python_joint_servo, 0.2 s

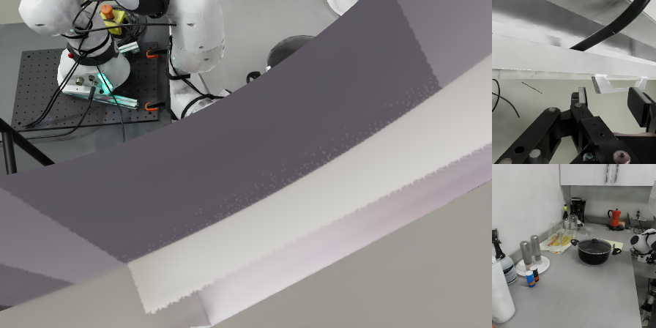R joints -23 47 -17 -129 -75 140 -80, 214 -382 -36, -52 -58 -63, -64 -23 73, 45. Camera 366 -777 1100, 4 38 -92, 100 -9 0
arm.servo_j([-0.398, 0.828, -0.290, -2.245, -1.310, 2.441, -1.397])
arm.gripper.move(0.045)

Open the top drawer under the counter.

arm.servo_j([-0.398, 0.738, -0.329, -2.327, -1.403, 2.553, -1.116])
arm.gripper.move(0.046)
